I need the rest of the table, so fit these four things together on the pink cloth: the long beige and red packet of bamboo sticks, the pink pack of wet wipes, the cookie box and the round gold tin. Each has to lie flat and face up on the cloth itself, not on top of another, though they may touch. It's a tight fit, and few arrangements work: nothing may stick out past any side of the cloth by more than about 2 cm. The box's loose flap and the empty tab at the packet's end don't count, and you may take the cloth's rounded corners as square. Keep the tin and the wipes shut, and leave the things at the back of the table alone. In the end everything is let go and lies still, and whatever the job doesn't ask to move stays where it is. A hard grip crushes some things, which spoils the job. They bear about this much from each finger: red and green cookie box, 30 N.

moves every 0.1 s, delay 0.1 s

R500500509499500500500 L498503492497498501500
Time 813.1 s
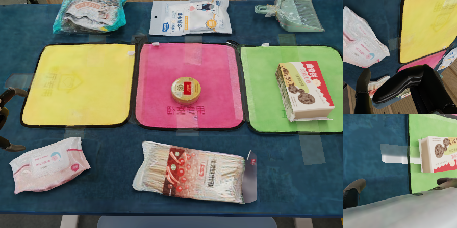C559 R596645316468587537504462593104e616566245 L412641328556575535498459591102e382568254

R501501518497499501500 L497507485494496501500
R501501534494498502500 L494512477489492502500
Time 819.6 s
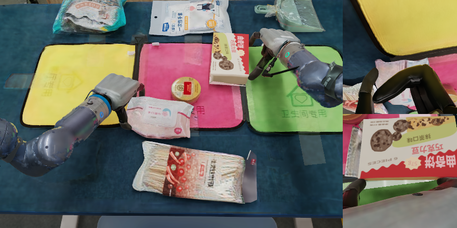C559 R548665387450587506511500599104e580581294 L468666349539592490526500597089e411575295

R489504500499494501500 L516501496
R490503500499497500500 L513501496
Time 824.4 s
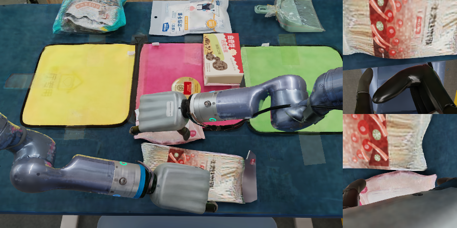C559 R487659330499600504401498513104e574568301 L499659292500600497599499488096e418563302

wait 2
R501502499
R501505499500498500500
R501506498
R500506499501498500500
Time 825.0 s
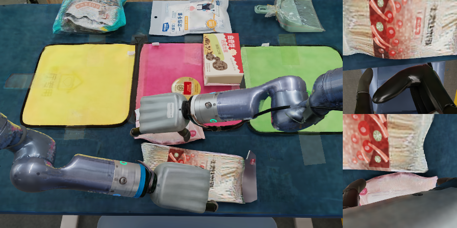C559 R488661330499600504401498512104e573569301 L500659292500600497599499488096e418563302

R500506499500498500500
R501507500500498500500
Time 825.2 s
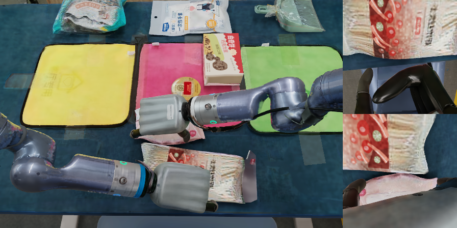C559 R488662330498600504401498510104e572569302 L500659292500600497599499488096e418563302

R500506500
R500506499500498500500
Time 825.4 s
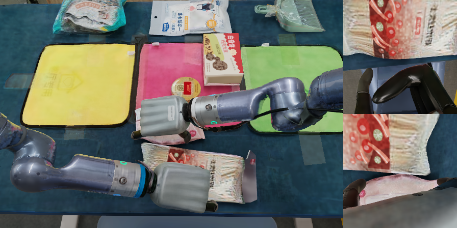C559 R488663330498600504400498509104e571570302 L500659292500600497599499488096e418563302

R500506499
R500506500
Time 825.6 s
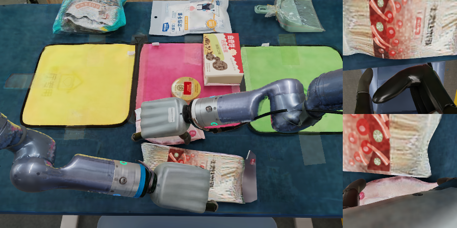C559 R488664330498600504400498508104e570570302 L500659292500600497599499488096e418563302

R500506500
R500507500
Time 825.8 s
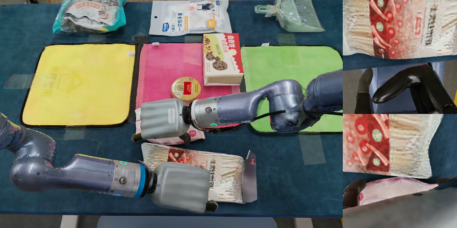C559 R488665330498600504400498507104e570571302 L500659292500600497599499488096e418563302

R501507500
R501507500
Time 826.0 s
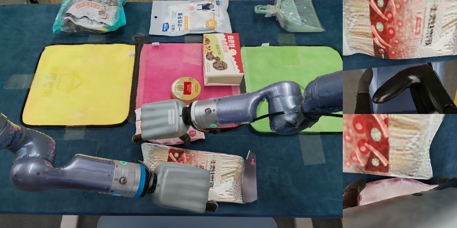C559 R487667330498600504400498507104e569572302 L500659292500600497599499488096e418563302

R501506501
R500504503
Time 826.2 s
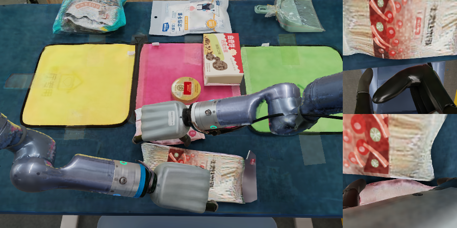C559 R488668330498600504400498507104e569573302 L500659292500600497599499488096e418563302

R500502505
R500501506
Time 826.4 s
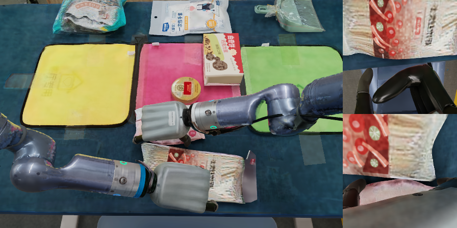C559 R488669330498600504400498508104e568574302 L500659292500600497599499488096e418563302

R500501507502499500500
R501500508503498500500
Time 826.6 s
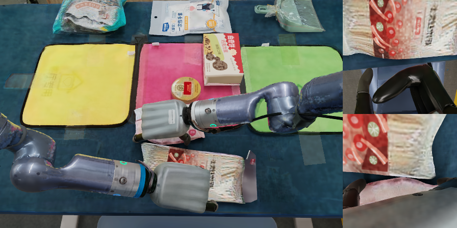C559 R488669331498600504400498507104e567574302 L500659292500600497599499488096e418563302

R501500507
R501500508503500499500
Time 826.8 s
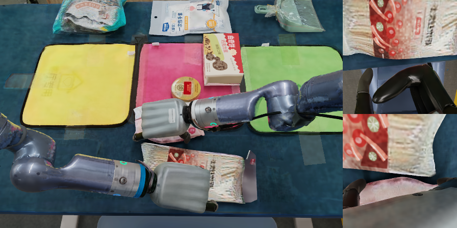C559 R488669333498600506400497506104e566574302 L500659292500600497599499488096e418563302

R501499508504500499500
R502499508504500500500
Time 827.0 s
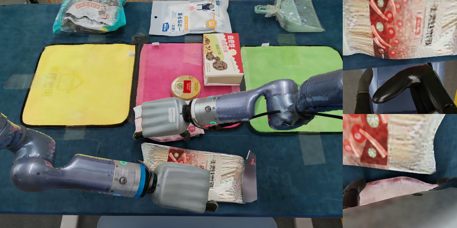C559 R487668334498600508400498505104e566574302 L500659292500600497599499488096e418563302

R502498508504500500500
R502498509504500500500
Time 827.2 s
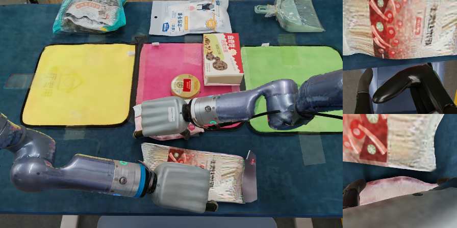C559 R487668335498599510400498504104e566574302 L500659292500600497599499488096e418563302

R502498509504500500500
R502499509504500500500
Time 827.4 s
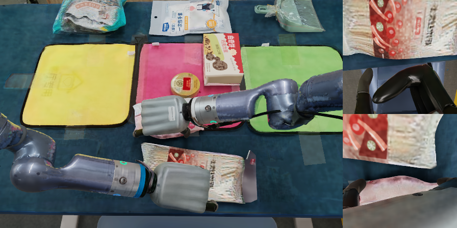C559 R488668336498599513400498504104e567574302 L500659292500600497599499488096e418563302

R501499508504500500500
R501499508504500500500
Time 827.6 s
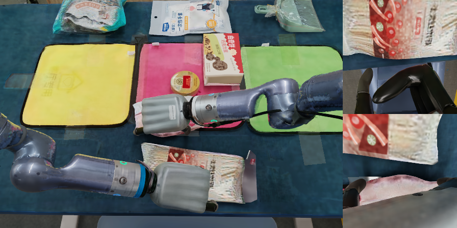C559 R488667337498599516400497503104e567575302 L500659292500600497599499488096e418563302

R501500508504501500500
R501500509504500500500
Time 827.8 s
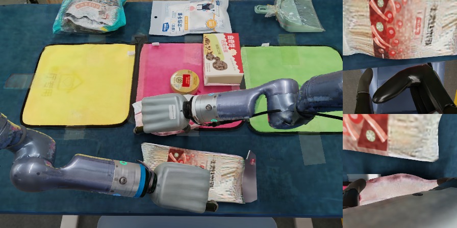C559 R488667339498598519400497503104e567575302 L500659292500600497599499488096e418563302

R501500508503500499500
R502500508504500499500
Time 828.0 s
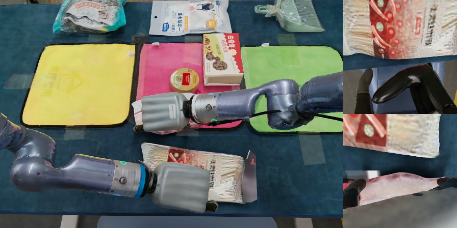C559 R488667340498598521400497502104e567576301 L500659292500600497599499488096e418563302

R502501508504500500500
R502501507503501500500
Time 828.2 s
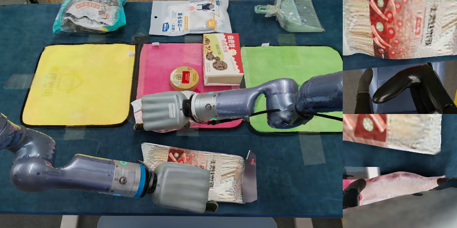C559 R488667341498597523400497501104e567576301 L500659292500600497599499488096e418563302

R502501505
R502501503
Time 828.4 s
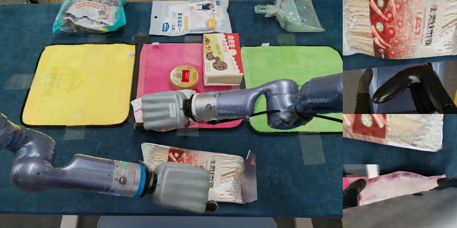C559 R488667342498597525400497501104e567576301 L500659292500600497599499488096e418563302

R502501502
R502501502
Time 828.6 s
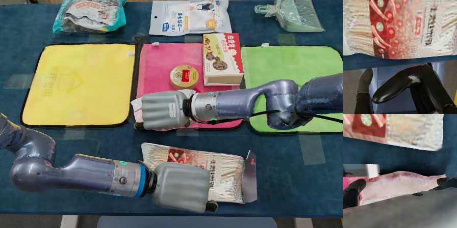C559 R488667342498597525400497502104e567577301 L500659292500600497599499488096e418563302

R502501502
R502501502
R502500502
R501500502
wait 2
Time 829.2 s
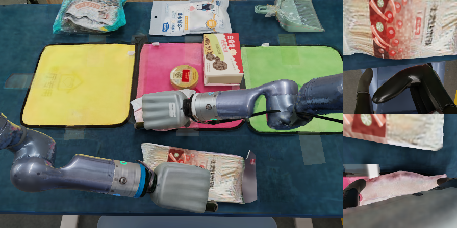C559 R488667342498597525400497502104e567577301 L500659292500600497599499488096e418563302

R501497500
R502493499501499500500
R503493496502495500500
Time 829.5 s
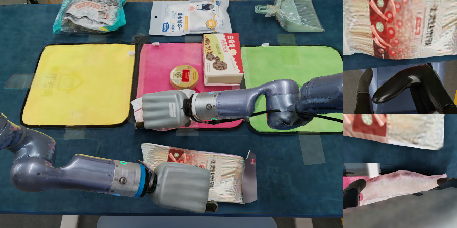C559 R488667342499597526400498502104e568576301 L500659292500600497599499488096e418563302

R503495493504491500500
R501497490505488499500
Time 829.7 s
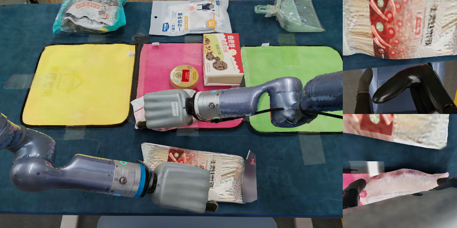C559 R489666342498596528400498499104e568575301 L500659292500600497599499488096e418563302

R501498491505488499500
R503500490503492500500
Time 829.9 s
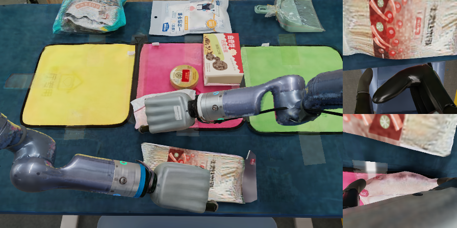C559 R490666341497595531400500491104e568574302 L500659292500600497599499488096e418563302

R506502488501496501500
R507504490
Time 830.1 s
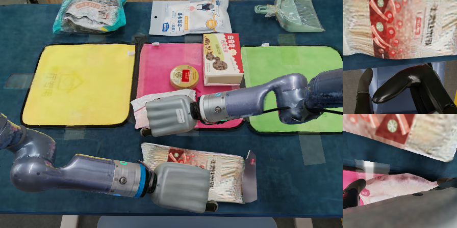C559 R491666339496594533401501486104e569574302 L500659292500600497599499488096e418563302

R506505494
R503504498
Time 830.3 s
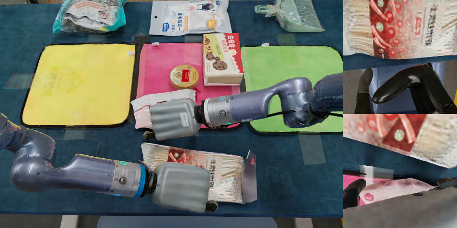C559 R493667338496594533401500486104e570575301 L500659292500600497599499488096e418563302

R501504499
R499502501
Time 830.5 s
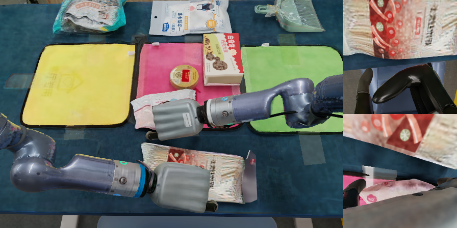C559 R494668339496594533401500486104e570575301 L500659292500600497599499488096e418563302

R497501503
R494500504500500501500
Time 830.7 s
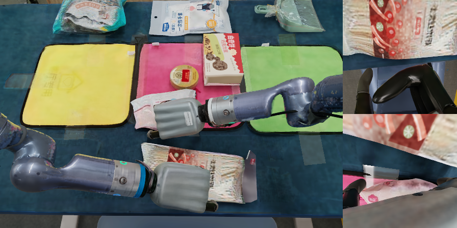C559 R495668340496594533401500487104e569576301 L500659292500600497599499488096e418563302

R493499505502502501500
R492499508504505501500
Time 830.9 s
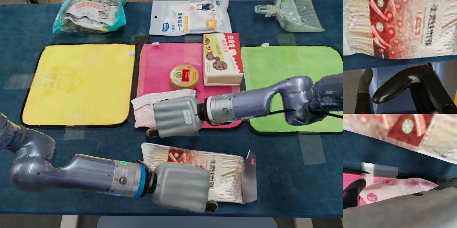C559 R494668341496594534401500487104e569577301 L500659292500600497599499488096e418563302

R493499509504508501500
R493500509503508501500
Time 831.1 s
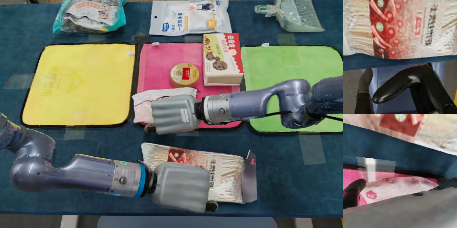C559 R493668344497592538400501491104e569577300 L500659292500600497599499488096e418563302

R494500509503508501500
R494500510504508501500
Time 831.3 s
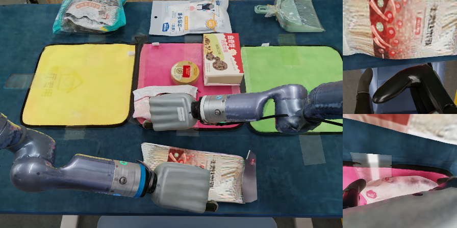C559 R492668346499591541400501497104e571579299 L500659292500600497599499488096e418563302

R495501508503507501500
R495501509503507501500
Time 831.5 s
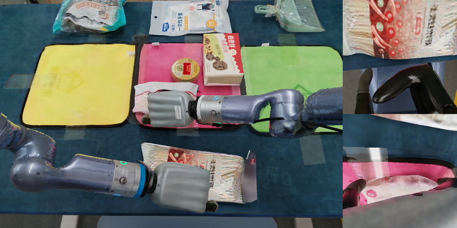C559 R491668349501589545400500502104e572581298 L500659292500600497599499488096e418563302

R496501510504507501500
R497501513505504501500
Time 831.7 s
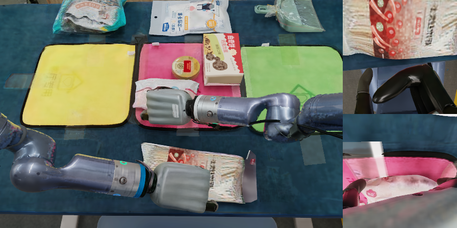C559 R491668352504588548400500507104e572584297 L500659292500600497599499488096e418563302

R498501516506502500500
R499500520507500500500
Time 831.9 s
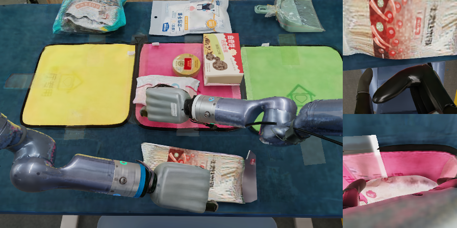C559 R491668355505586551400500510104e571587295 L500659292500600497599499488096e418563302

R498499519507500500500
R498499518508499500500
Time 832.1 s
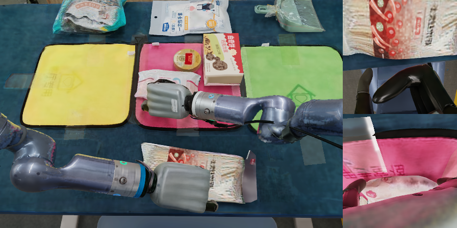C559 R491668359506583555401500511104e569588295 L500659292500600497599499488096e418563302

R498499516506499500500
R498500514505498500500
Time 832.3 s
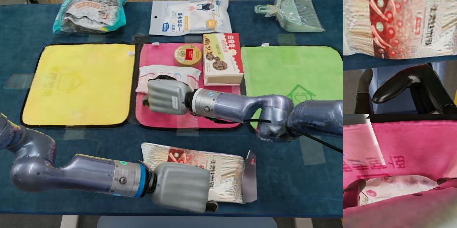C559 R492668363506580559401500511104e567589295 L500659292500600497599499488096e418563302

R498500512505498500500
R498500509505497500500
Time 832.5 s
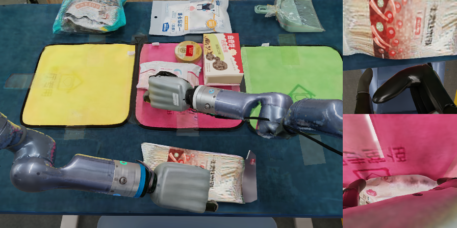C559 R492668366506578562400500510104e564590295 L500659292500600497599499488096e418563302

R497500508504497500500
R497500507503498500500
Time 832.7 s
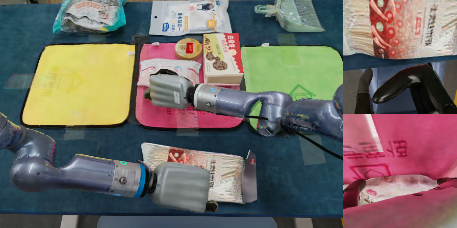C559 R492668369505576565400499508104e562591295 L500659292500600497599499488096e418563302

R497500505503498500500
R497500501
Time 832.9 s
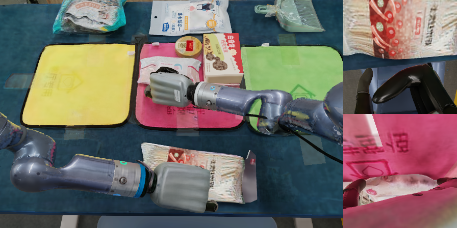C559 R493668370505575566400500508104e560592295 L500659292500600497599499488096e418563302

R497500498
R496500497
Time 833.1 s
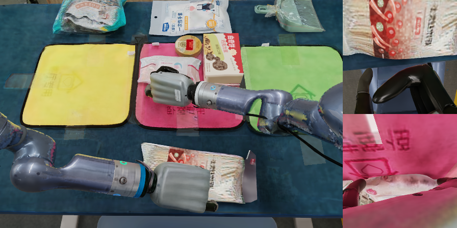C559 R493668371505574567400500507104e559593295 L500659292500600497599499488096e418563302

R496500497
R497500497
R497500497
R497500498
R497500498
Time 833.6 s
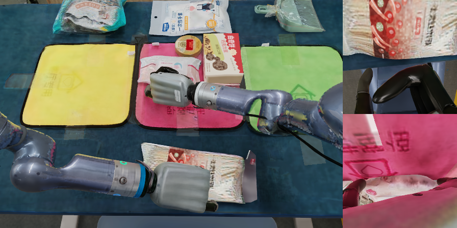C559 R492668371504574567400500507104e559593295 L500659292500600497599499488096e418563302

R498499499
hold
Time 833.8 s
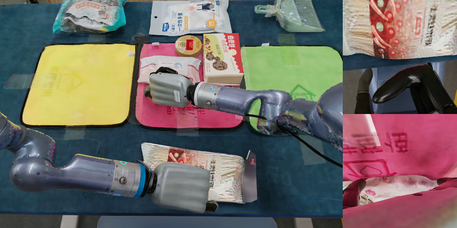C559 R492668370504574567400500506104e558593294 L500659292500600497599499488096e418563302

hold
hold
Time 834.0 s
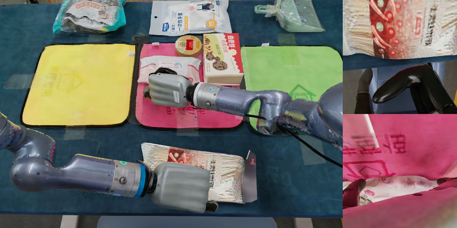C559 R492668370504574567400499506104e559593295 L500659292500600497599499488096e418563302

hold
L502503500
L503505500500499500500
L504505500
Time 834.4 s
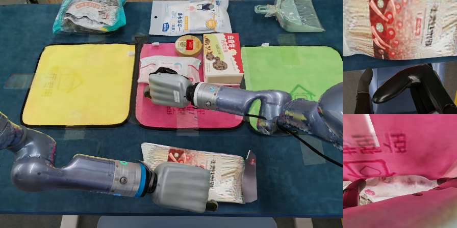C559 R492668370504574567400499506104e559593295 L500660293500600497599499488096e419564302

L503506499499498500500
L503507500
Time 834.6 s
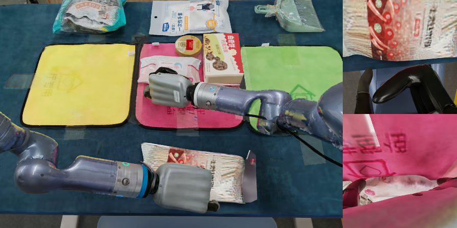C559 R492668370504574567400499506104e559593295 L500661293500600497599499489096e419565302

L503507499499498500500
L502507499
